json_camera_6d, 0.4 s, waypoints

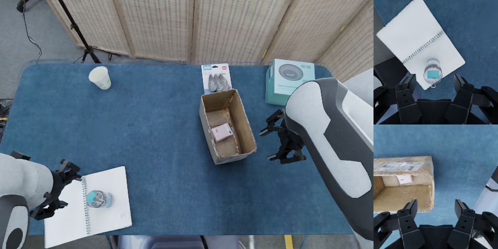R 229 57 629, -35 39 85, 20 92 -34, 60. L -308 174 591, 0 34 94, 39 -87 31, 60. Camera 863, 2 -35 -94
{"right": {"position": [0.229, 0.057, 0.629], "rotation": [0.915, -0.046, 0.400, 0.196, 0.919, -0.342], "gripper": 0.060}, "left": {"position": [-0.308, 0.174, 0.591], "rotation": [-0.920, -0.369, 0.130, 0.391, -0.867, 0.309], "gripper": 0.060}}

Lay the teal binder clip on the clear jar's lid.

{"right": {"position": [0.229, 0.057, 0.629], "rotation": [0.915, -0.046, 0.400, 0.195, 0.919, -0.342], "gripper": 0.060}, "left": {"position": [-0.331, 0.158, 0.568], "rotation": [-0.918, -0.378, 0.119, 0.396, -0.858, 0.329], "gripper": 0.060}}
